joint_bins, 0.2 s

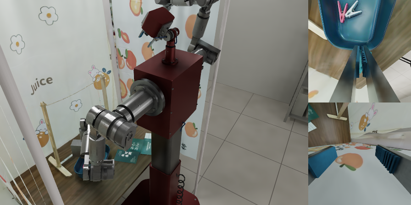R joints -74 -103 -104 119 -156 -48 66, 385 -357 633, 57 2 -82, 82 -3 57, 74. L joints -97 -86 137 -101 -5 102 9, 334 255 127, 5 2 -100, -84 -54 -6, 4. Camera -437 756 1142, 46 -68 -58, -83 -56 0

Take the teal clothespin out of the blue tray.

128 128 128 128 128 128 128 255 128 128 128 127 128 130 137 0
